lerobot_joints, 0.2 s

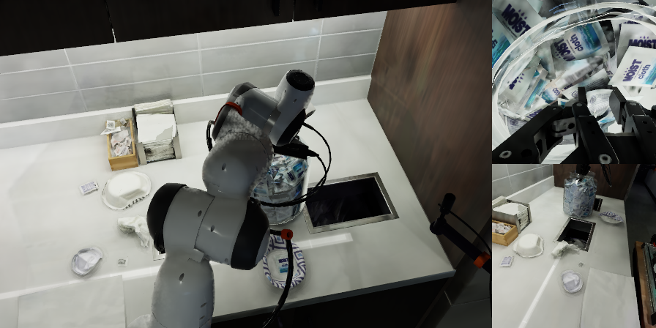R joints -44 14 15 -103 13 125 -23, 598 -286 214, 23 14 -96, 22 95 20, 29. Camera -359 -95 1322, 63 -8 -77, -13 -99 0
{"j1.pos": -43.6, "j2.pos": 14.4, "j3.pos": 14.9, "j4.pos": -102.9, "j5.pos": 13.1, "j6.pos": 124.9, "j7.pos": -22.5, "grip.pos": 33}

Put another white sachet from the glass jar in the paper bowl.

{"j1.pos": -41.0, "j2.pos": 12.1, "j3.pos": 14.1, "j4.pos": -97.1, "j5.pos": 0.9, "j6.pos": 113.5, "j7.pos": -15.6, "grip.pos": 0}
